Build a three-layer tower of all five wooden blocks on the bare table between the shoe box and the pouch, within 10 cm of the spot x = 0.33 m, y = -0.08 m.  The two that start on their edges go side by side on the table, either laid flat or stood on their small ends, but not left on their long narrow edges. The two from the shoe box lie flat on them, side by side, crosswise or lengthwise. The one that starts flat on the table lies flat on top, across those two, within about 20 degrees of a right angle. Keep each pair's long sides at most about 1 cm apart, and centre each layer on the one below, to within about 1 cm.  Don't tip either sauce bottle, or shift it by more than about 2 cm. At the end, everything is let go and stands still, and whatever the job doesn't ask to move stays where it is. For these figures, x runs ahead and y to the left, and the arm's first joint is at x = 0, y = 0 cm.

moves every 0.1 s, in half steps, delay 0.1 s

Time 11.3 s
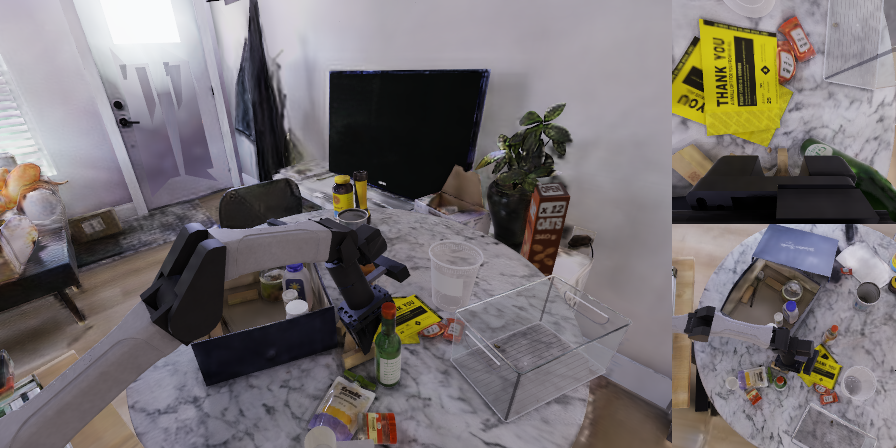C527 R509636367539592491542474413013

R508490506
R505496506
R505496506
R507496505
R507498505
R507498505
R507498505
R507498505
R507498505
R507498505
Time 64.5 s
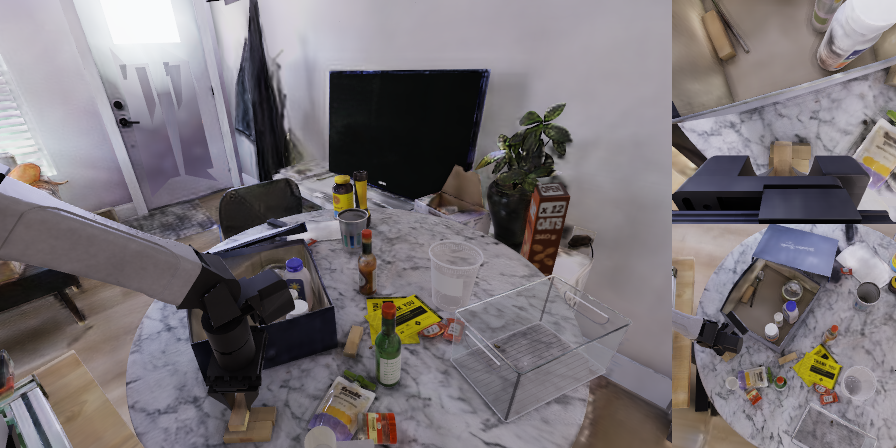C527 R456630334491596525600508503022

R487520485495500507490
R485520484495500507490
R485520484495500507490
R486518486495500507490
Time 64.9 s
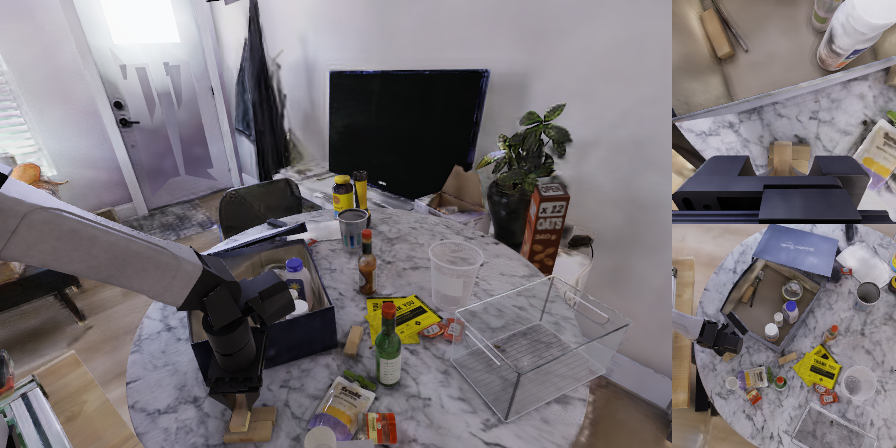C527 R456631333491596525600509503022

R491512492
R497504497
hold
hold
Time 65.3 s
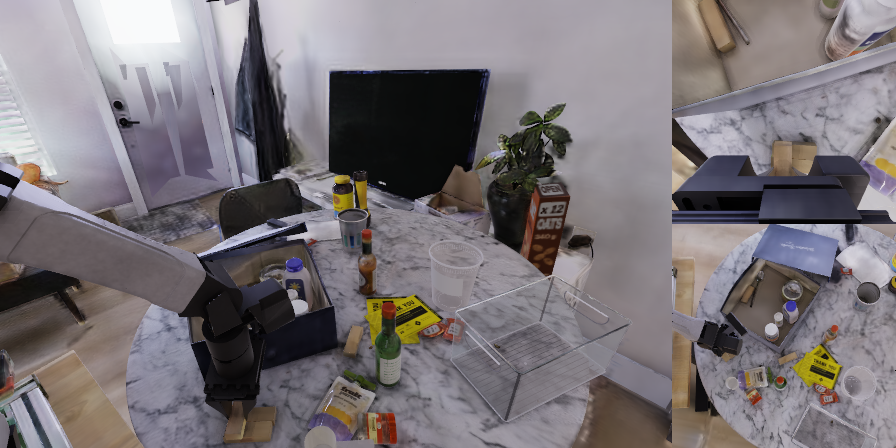C527 R455632332489597523599511503022

hold
R500506500
R500512500
R500518500
R500520500
R501514502
R505506503
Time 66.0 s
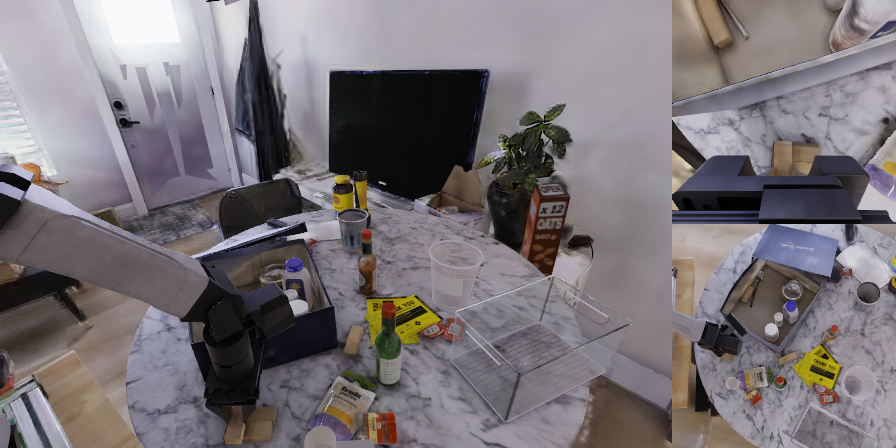C527 R454635332488597523599512503022

R505502503
R505502503
R504500502
hold
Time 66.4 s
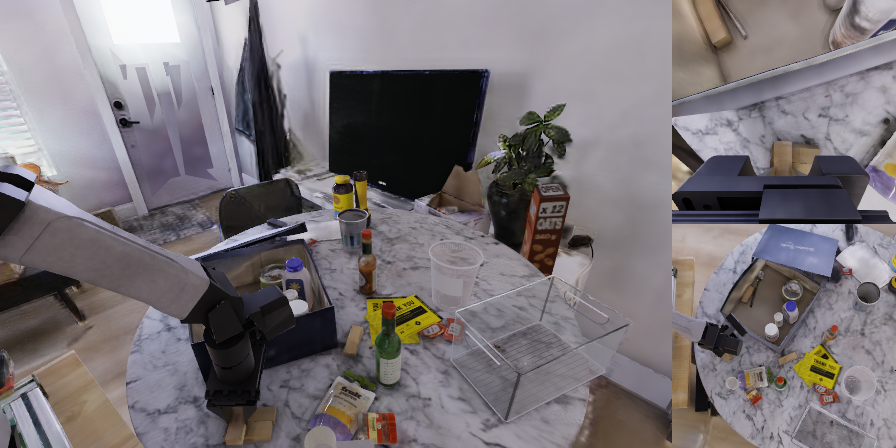C527 R454635332488597523599511503022

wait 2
R501500502500500500516
R501500502500500500516
R501500502500500500515
hold
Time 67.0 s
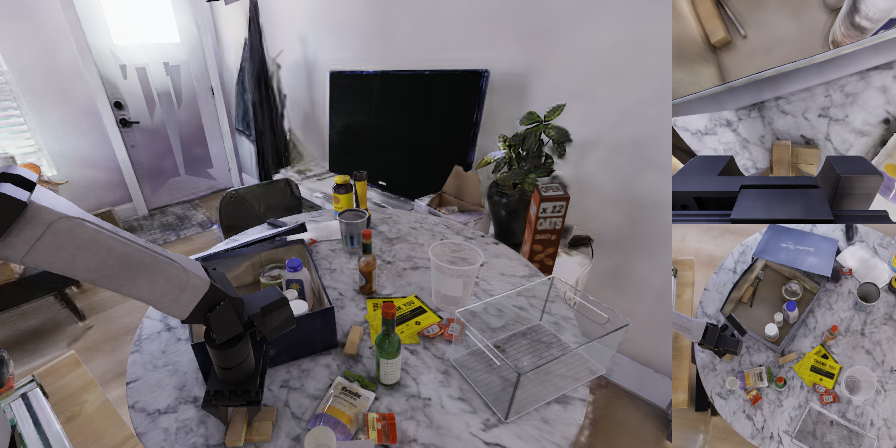C527 R455636332488597523599511503039

hold
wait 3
R504484502
R504468502
R500442510502498499500
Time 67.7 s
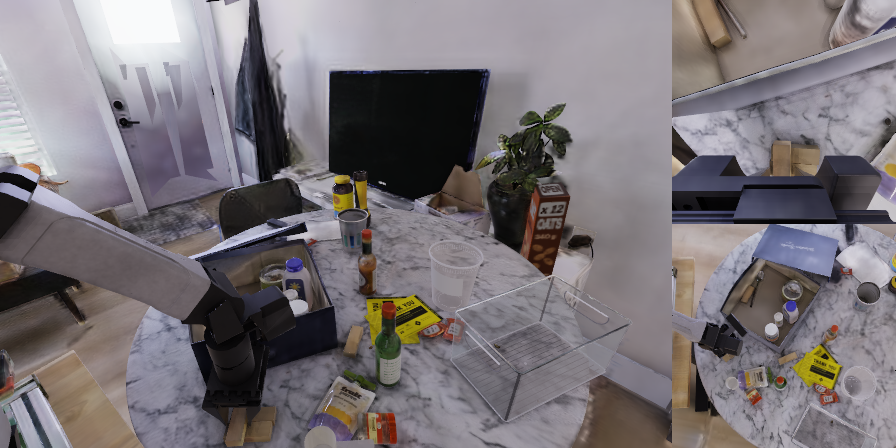C527 R455635332488597523599511503037

R498418517
R486394543504492499500
R474378563508488501500
R454374586508484504500
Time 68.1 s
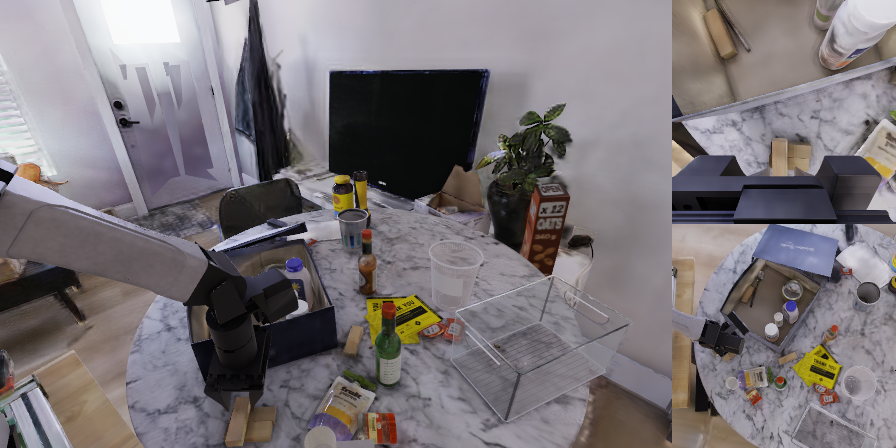C527 R457625337489596525599509507037

R438378592508484509500
R433400583505486512500
R436420570503490513500
R437440559500492516500
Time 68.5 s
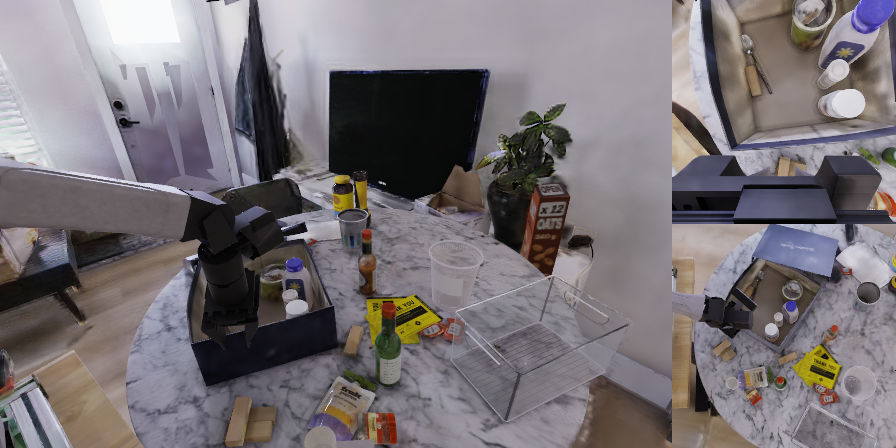C527 R452609354487594530598508519037

R448464535496496514500
R450490541494494515500
R450508549495492517500
R449516567498488517500
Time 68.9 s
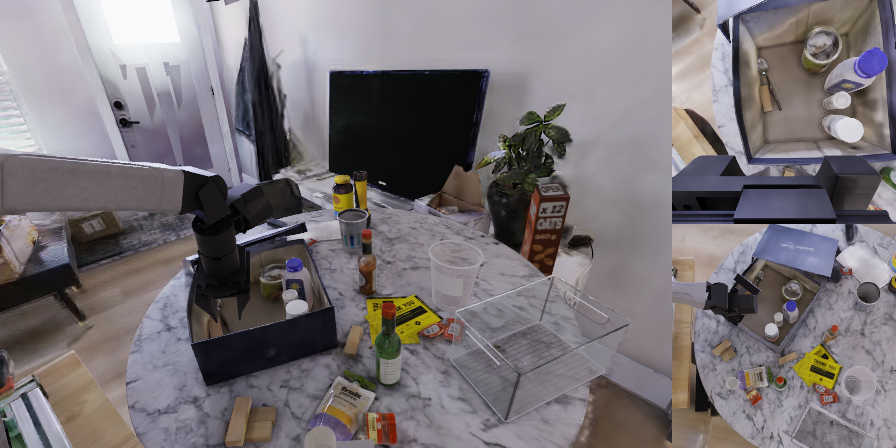C527 R447607362481594530597512523037

R458510553500492513500
R461514553502492512500
R467522558503492510500
R467536573506490511500
